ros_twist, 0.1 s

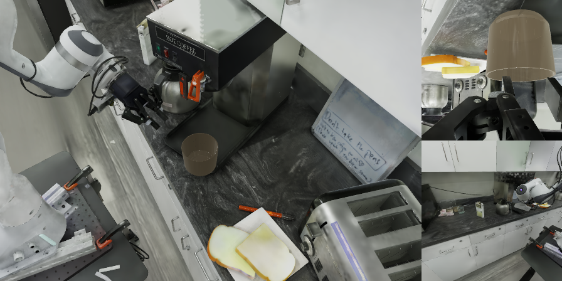R 424 -35 146, 27 -79 -55, 95 31 2, 34. Camera 129 -628 830, 41 50 -77, 77 -63 0

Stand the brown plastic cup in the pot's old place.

twist: {linear: {x: -0.003, y: -0.180, z: 0.012}, angular: {x: 0.18, y: -0.09, z: -0.05}}
gripper: {position: 0.034}
